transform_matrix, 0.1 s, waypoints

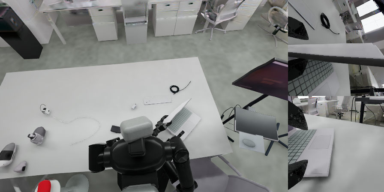R 193 -385 82, 51 -67 -54, -33 43 -84, 69. L 349 -299 91, 62 -72 -29, -78 -55 -30, 41. Camera -107 -37 1415, 48 -3 -88, -9 -100 -2
right matrix: -0.796 -0.325 0.511 0.193 -0.606 0.431 -0.669 -0.385 -0.003 -0.842 -0.540 0.082; gripper: 0.069
left matrix: -0.054 -0.780 0.624 0.349 -0.414 -0.551 -0.724 -0.299 0.909 -0.298 -0.293 0.091; gripper: 0.041

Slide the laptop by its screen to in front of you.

right matrix: -0.788 -0.330 0.519 0.193 -0.616 0.428 -0.662 -0.385 -0.004 -0.841 -0.540 0.082
left matrix: -0.053 -0.781 0.623 0.353 -0.411 -0.551 -0.726 -0.303 0.910 -0.295 -0.291 0.091; gripper: 0.000
